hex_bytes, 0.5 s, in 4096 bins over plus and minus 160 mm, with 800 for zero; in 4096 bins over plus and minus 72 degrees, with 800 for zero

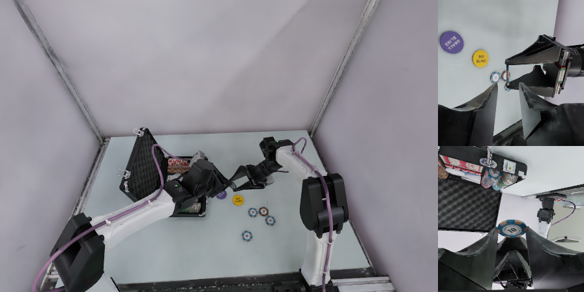R 66 718 433, -69 71 -14, 35 16 -92, 39. L 27 689 416, 47 59 66, 69 -71 14, 29. Camera 869, 0 75 66, 100 0 0

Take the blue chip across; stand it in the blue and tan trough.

800800800800800800AB47C57FF86C800800800AA0
